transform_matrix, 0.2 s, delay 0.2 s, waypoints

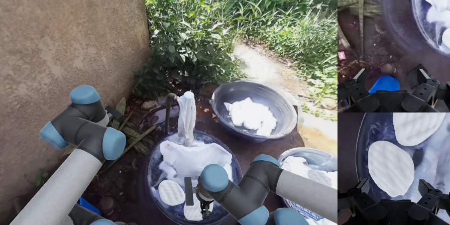R 116 -46 264, 1 0 -100, 100 -4 1, 85. L 322 331 417, -4 0 -100, -66 -75 2, 85. Camera -46 80 1026, 66 -1 -75, -5 -100 -3
right matrix: 0.044 0.999 0.007 0.116 0.999 -0.044 0.004 -0.046 0.004 0.007 -1.000 0.264; gripper: 0.085
left matrix: 0.754 -0.656 -0.036 0.322 -0.657 -0.754 -0.001 0.331 -0.027 0.025 -0.999 0.417; gripper: 0.085

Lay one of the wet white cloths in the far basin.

right matrix: 0.040 0.999 -0.001 0.113 0.999 -0.040 0.001 -0.047 0.001 -0.001 -1.000 0.261
left matrix: 0.754 -0.656 -0.037 0.322 -0.657 -0.754 -0.001 0.331 -0.027 0.025 -0.999 0.416
